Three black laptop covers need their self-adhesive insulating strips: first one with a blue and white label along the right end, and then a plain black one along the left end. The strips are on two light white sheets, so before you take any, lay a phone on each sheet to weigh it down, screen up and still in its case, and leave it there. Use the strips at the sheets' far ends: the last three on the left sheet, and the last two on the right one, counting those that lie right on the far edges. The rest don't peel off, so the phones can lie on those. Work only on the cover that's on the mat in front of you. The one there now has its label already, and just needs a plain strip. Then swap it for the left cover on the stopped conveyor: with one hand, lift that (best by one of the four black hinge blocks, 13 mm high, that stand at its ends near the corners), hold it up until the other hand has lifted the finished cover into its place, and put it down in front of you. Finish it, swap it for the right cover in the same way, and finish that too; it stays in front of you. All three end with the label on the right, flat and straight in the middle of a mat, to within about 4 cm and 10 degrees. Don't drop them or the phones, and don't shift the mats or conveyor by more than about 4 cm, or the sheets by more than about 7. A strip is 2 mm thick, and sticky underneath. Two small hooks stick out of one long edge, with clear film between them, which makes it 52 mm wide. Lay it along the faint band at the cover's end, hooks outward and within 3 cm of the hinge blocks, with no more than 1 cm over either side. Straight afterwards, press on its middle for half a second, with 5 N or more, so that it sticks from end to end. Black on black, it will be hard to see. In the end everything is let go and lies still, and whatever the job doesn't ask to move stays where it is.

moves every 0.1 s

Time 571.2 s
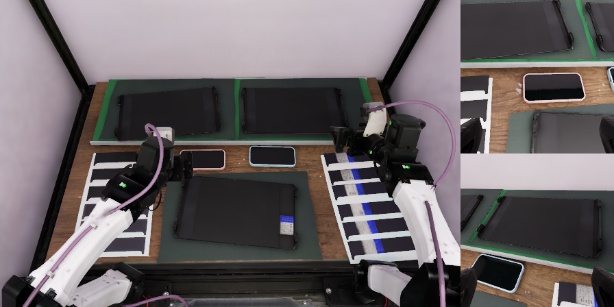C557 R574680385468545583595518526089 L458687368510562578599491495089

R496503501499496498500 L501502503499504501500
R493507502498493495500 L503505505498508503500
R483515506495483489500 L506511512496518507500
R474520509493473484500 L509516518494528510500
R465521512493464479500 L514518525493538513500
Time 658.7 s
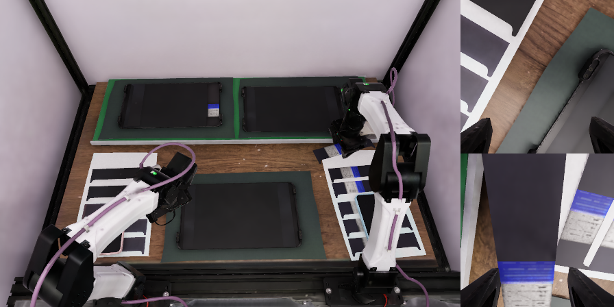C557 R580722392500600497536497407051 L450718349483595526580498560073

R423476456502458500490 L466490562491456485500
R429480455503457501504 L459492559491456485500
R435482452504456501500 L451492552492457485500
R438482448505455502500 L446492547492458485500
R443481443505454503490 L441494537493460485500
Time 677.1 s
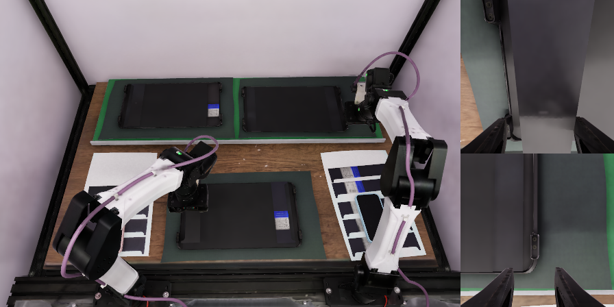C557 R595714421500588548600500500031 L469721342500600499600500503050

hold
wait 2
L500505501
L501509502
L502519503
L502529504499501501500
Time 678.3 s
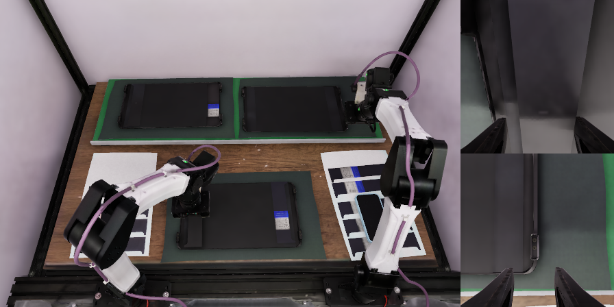C557 R595714421500587548600500500031 L469733343499600498600501503050

L502510503
L501506501
L500505500
L499504498
L498504498
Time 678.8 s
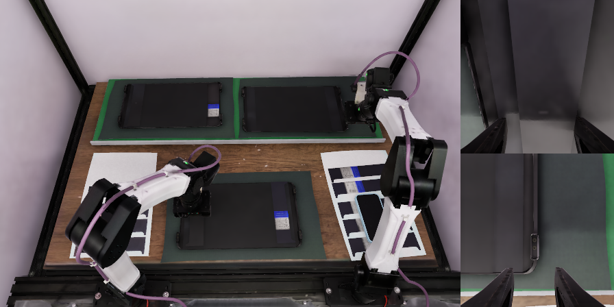C557 R595714421500587548600500500031 L470734344500600500600500503050

L498504497498500501514
L498503497498500501509
L498502498499500501507
L499502498
L498502498
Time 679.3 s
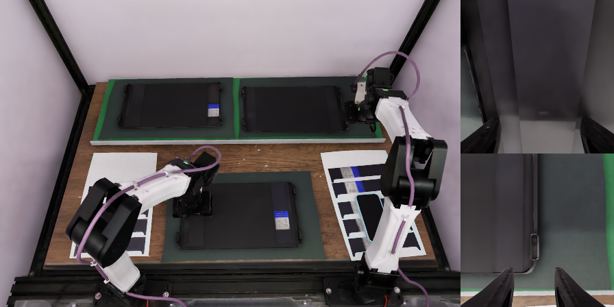C557 R595714421500588548600500500031 L470735344500600500600500503060

L499502498
L499502498
L499492498
L499482498
L500477499
L500473499
L503475503501500499460
L505479506503500497460
L506485507504500497464
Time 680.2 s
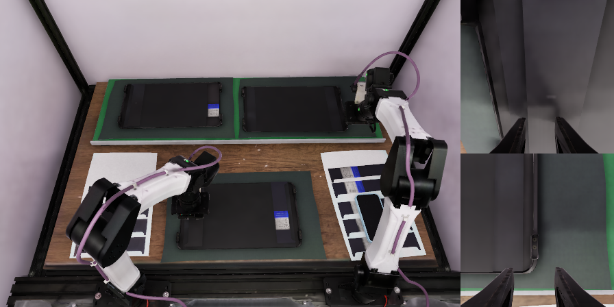C557 R595714421500588548600500500031 L469733342497600495600504503018

L507490507505500496488
L507496508505500497493
L506502508505500497500
L505508507504500497500
L503512505503500497500
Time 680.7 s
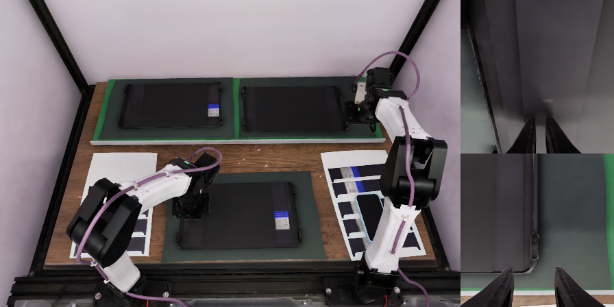C557 R595714421500588548600500500031 L469734342497600496600503502007

L504512506503500498500
L503516506503500498500
L503516506503500498500
L503515506503500498500
L503515506
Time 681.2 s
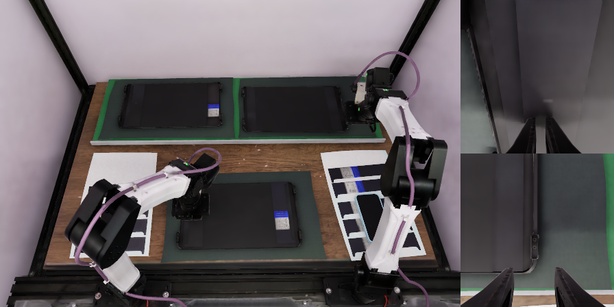C557 R595714421500588548600500500031 L469735342498600497600502502007

L503515506
L503515506
L503515505
L503515506
L503515506
L503515506
L503515506
L503515506
L503515505
L503515506
L503515506
L503510505
L503505506
L503491506
L503477505
L503461505
L504445506
L504440499506499502500
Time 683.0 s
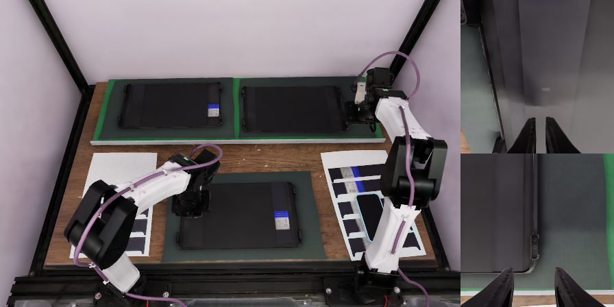C557 R595714421500588548600500500031 L470728343498600497600502502007

L500442488509499505500
L491457470516498513526
L484468461522496518526
L476478462531494518517
L467486466536492517500
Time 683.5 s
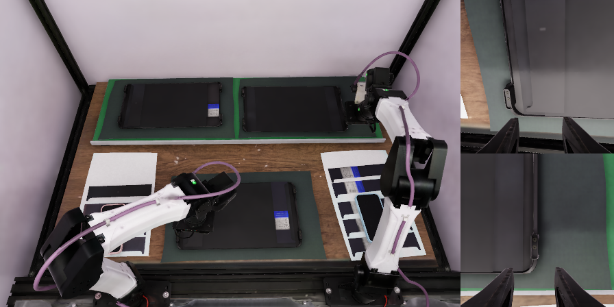C557 R595714421500588548600500500031 L470718328484597516599517497032

L465488480543492510500
L468486491549493502500
L475485502551496492500
L481484508552498484500
L489488513546499479500
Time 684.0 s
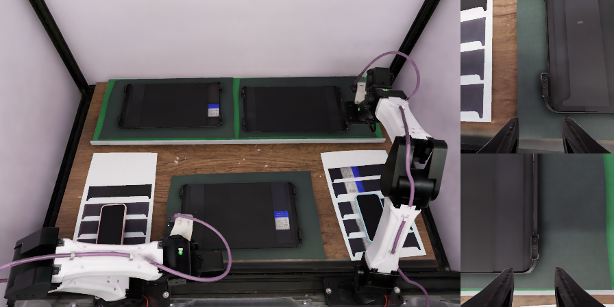C557 R595714421500588548600500500031 L459720319484578561598520500032

L496493515540500477500
L501497515529498480500
L505499513520498483500
L509495511513498486500
L509492509509498489500
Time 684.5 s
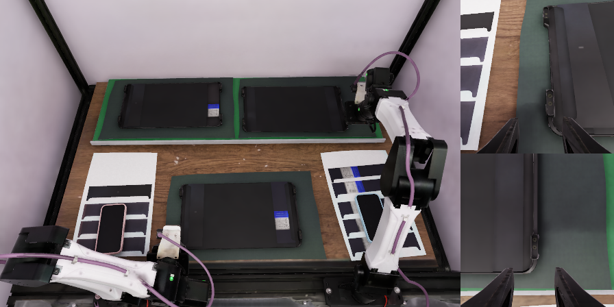C557 R595714421500588548600500500031 L457723321494562578600506502032

L508490507508499492500
L506489506507499494500
L504489506507500496500
L504489506506500497500
L503491505505500497500
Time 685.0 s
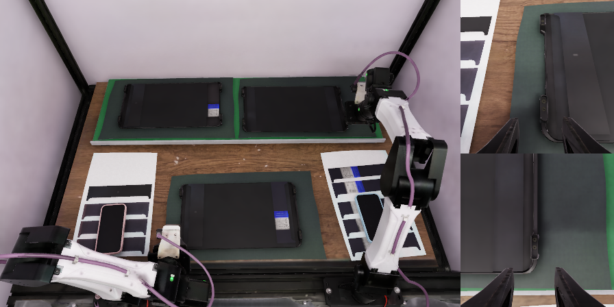C557 R595714421500588548600500500031 L458722322496559580600502503032

L503493503504500498500
L502495502
L502496501
L502498500
L501499499
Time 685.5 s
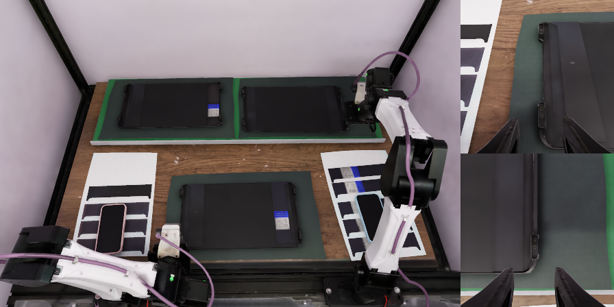C557 R595714421500588548600500500031 L459721323497556582600501504032

hold
hold
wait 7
R500502503 L500502503
R500504507 L500503507
R501510512 L500508512
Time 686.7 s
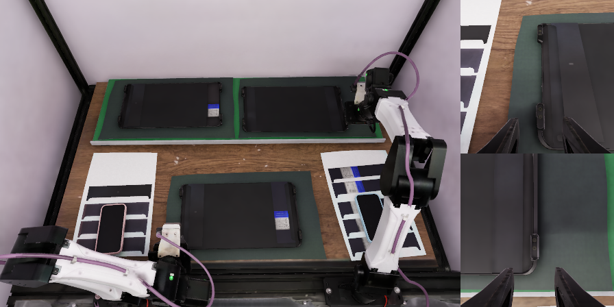C557 R596716421500588548600500500031 L459720323497557582600500504032

R501515516501499500500 L500513517
R501520514 L500523515
R501522513 L500531512500504503500
R500518512504499500500 L502532507500504502500
R500517509504499500500 L503531504500503501500
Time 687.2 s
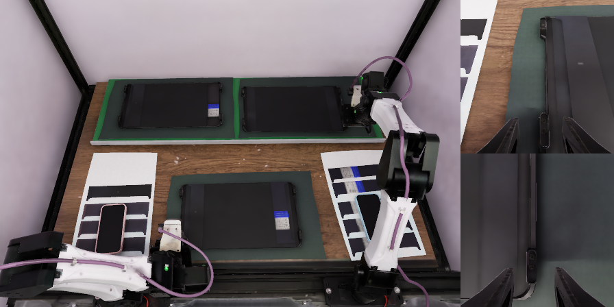C557 R596723425500588547600500500031 L458727328496558582600501504032

R500515505503499500500 L503524503
R499514502 L502519502
R499510501 L500513501
R499508500 L498510501
R499507500 L495509501
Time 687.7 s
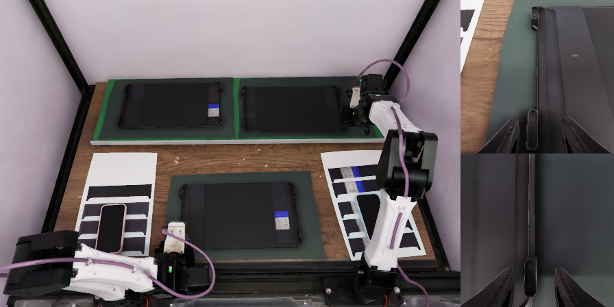C557 R596725426500588548600500500031 L461731328498557582600499502032

R498507499 L493508501
R498506499 L493508501
R498506499 L492508501
R499505499 L494507501
R499503500 L497504500
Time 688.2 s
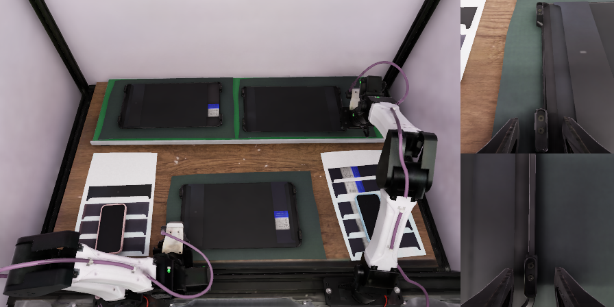C557 R596727425500588548600500500031 L459733328497557582600501503032

hold
hold
hold
hold
hold
hold
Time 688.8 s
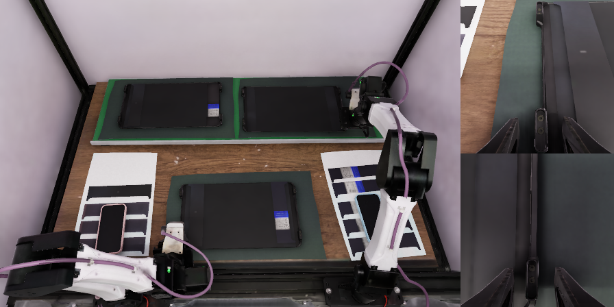C557 R596727426499587549600500501031 L459733328497557582600501503032

R500501499499500500469 L500501500500500500469
R500500499499500500469 L500501500500500500469
R500501499499500500483 L500500500500500500483
R501500499499500499491 L500500500500500500492
R502500499499500499491 L500500500500500500492
R501500499499500499491 L500500500500500500492
R501497499499500501491
R500493499499500502491
R500484499499500505491
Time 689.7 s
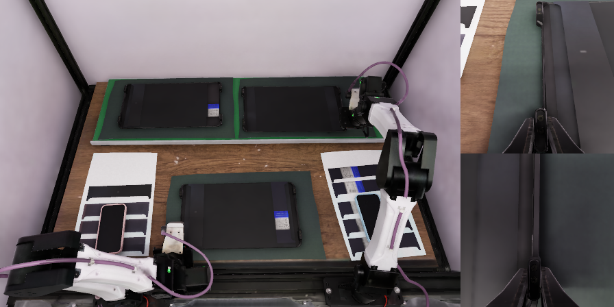C557 R595727426499587549600501501009 L459733328497557582600501503009

R499474499499500508491
R498460498500500511491
R497449498501500513491
R496437497503500512491
R493427496506500511491
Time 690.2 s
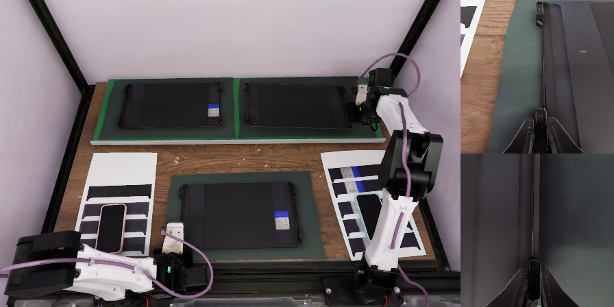C557 R597720423494590543600506500009 L459733328497557582600501503009

R492422484506500513491 L500495500
R491417471507500514491 L500490500
R493408456509500518491 L500476501
R494402447511500520491 L501463502
R492406438511499523491 L503448503
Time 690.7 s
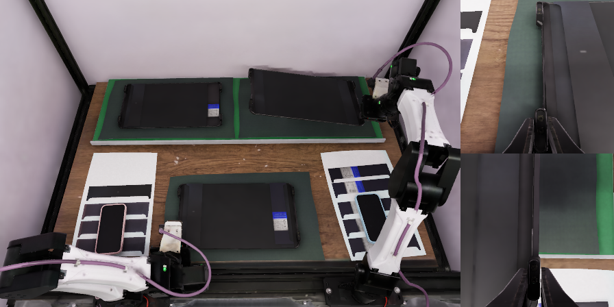C557 R600700410485589543598518498009 L457729328497559581600503502009

R488418432508498524491 L505439504
R484433434505496524491 L505435505503499497492
R482442438504495524491 L503436506503499497492
R480453451504495521491 L501447505503499498492
R479460462504495518491 L501456505503498497492
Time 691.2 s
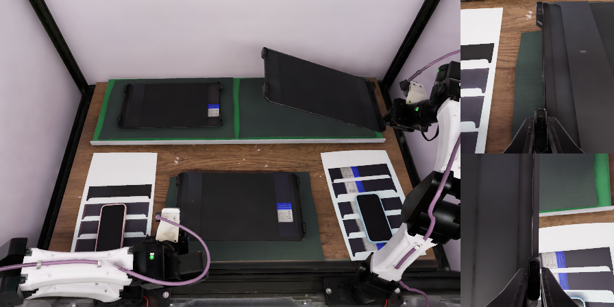C557 R602681389470584545593536496009 L458711328497560580600505501009

R479468476505496514491 L502469504503499497492
R479473486506496511491 L503477504503498495492
R481474493507497509491 L505481504504498493492
R484474495508497508491 L508481504504498492492
R485474496508497507491 L509480505505498490492
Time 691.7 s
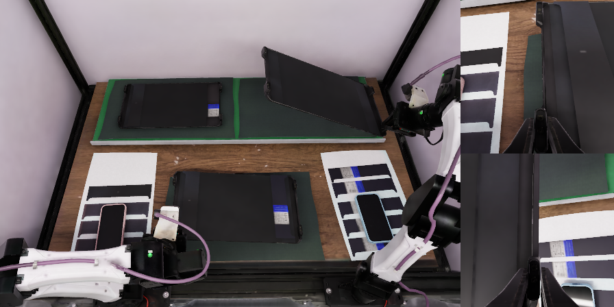C557 R600680386465584542592540496009 L457709328494561579600510500009

R485474497509497507491 L510480505505498490492
R486475497509498507491 L510482505504498490492
R489479499507498506491 L507487504504498492492
R492487501505499505491 L504492504504498495492
R496497503501499504491 L502496503503498497492
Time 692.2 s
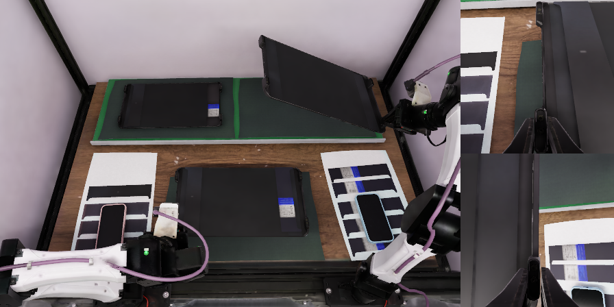C557 R596673384460578548590545502009 L459705329498560580600503501009

R499502504 L501496503503499498492
R501503504 L501497502
R502504503 L501498501
R502504503
R502505503
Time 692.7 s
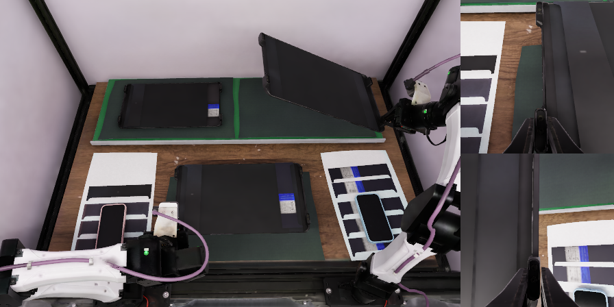C557 R596673385459578548589546502009 L459704329498558582600501502009

R502504502
R501502501
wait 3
L502501504
L504501508
L510501518
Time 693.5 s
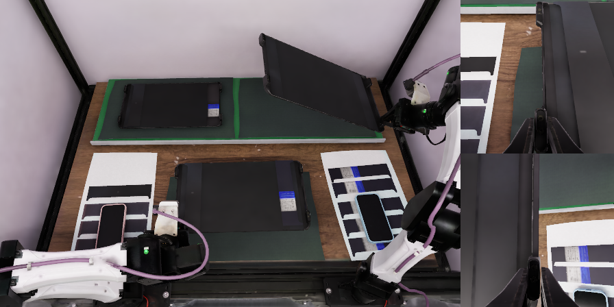C557 R596674385459578547589546502009 L460704331497557582600500504009

L516502526
L525503537499503501492
L535506543497506501492
L545507551496508500492
L552505556496510497492
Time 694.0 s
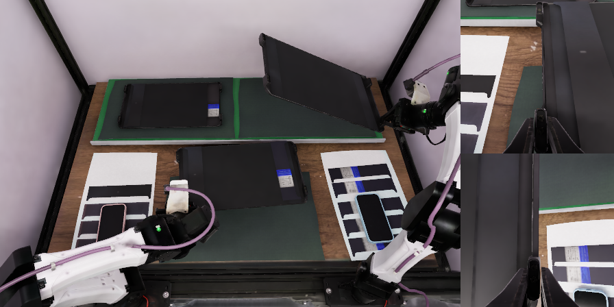C557 R596674385459578547589546502009 L463706346487557581599507511010

L559499561498511494492
L563493565500512491492
L564491568501511490492
L563492570501511490492
L562493571501510490492
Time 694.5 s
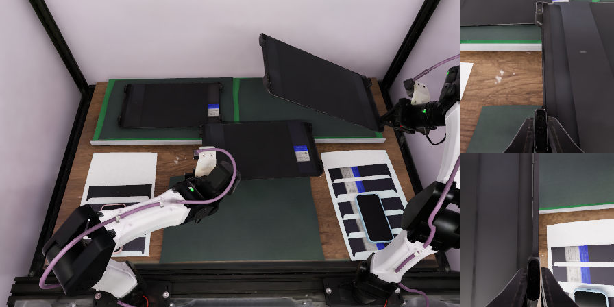C557 R596674385459578547589546501009 L479707372488559580599508510010

L560494570501510491492
L559494570501510491492
L558494569500510491492
L555494566500510492492
L553495563500510492492
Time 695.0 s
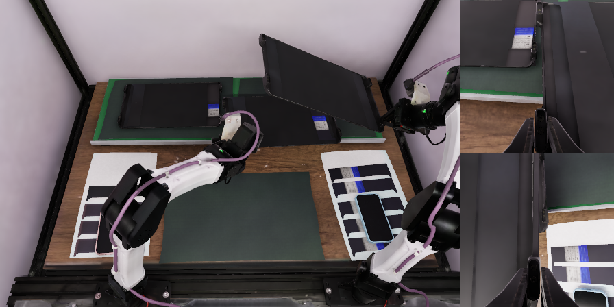C557 R596674385459578547589546501009 L496707399490557581600504509010

L548497556499510494492
L544499552497509495492
L539501546497509496492
L536502541496509496492
L531503534496509496492
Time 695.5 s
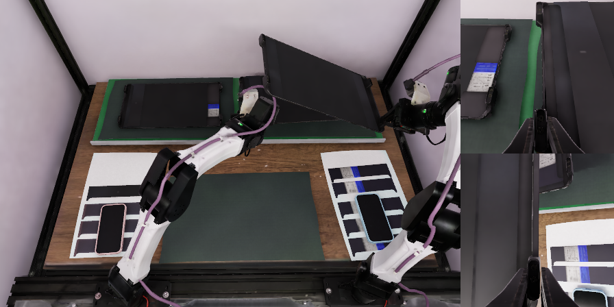C557 R597674385459578547589546501009 L509707420492556583600502508010

L530504531496509496492
L526510524496509496492
L523515520496509497492
L518524511496509497492
L515529506496508497492
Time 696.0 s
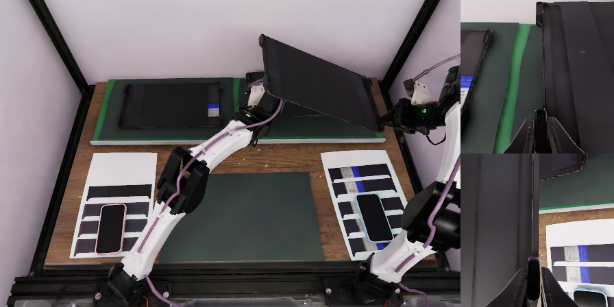C557 R597674385459578547589546501009 L514712429492557582600503507010

L513525503497508496492
L513519502498508494492
L513513502499508494492
L513510502499508494492
L513506502499508494492
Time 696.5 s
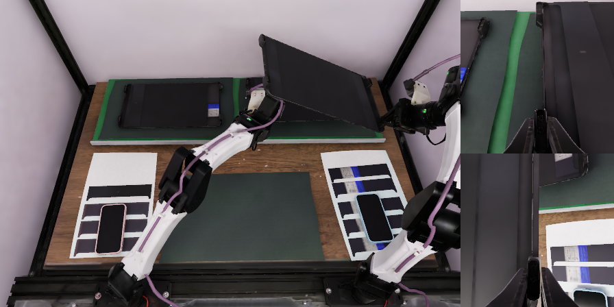C557 R597674385459578547589546501009 L514717429492558581600504507010

L513505502499508494492
L513506502498508494492
L512505501498507495492
L510502501499506495492
L508501500499505496492
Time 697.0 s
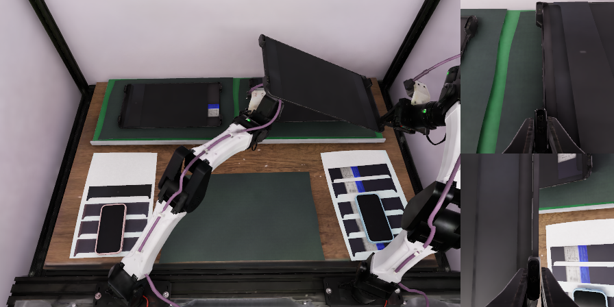C557 R597674385459578547589546501009 L516718430498559581600500503010

L506501499499503498492
L504498499
L502495500
L501495500
L501495501
L501495501
L500495501
L500495501
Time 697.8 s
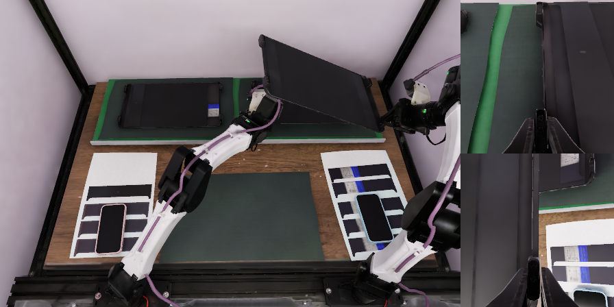C557 R597674385459578547589546501009 L517719429500560580600499500010

L500495500
L500496500
L500498500
hold
hold
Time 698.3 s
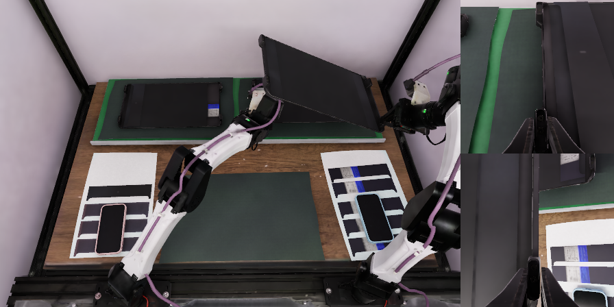C557 R597674385459578547589546501009 L517718430501559581600498500010

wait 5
L499502500
L499504500
L500508500
L500513500
L500519500
L500524500
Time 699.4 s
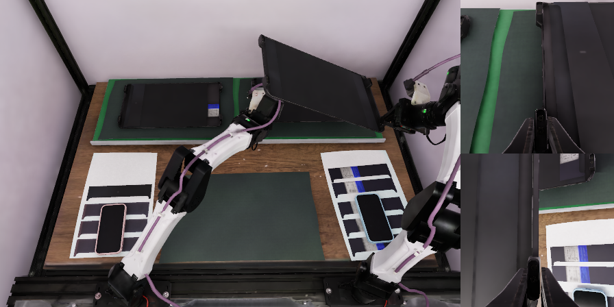C557 R597674385459578547589546501009 L517718430500559581600498501010

L499529499
L498533498
L498531498
L498526498
L499520498
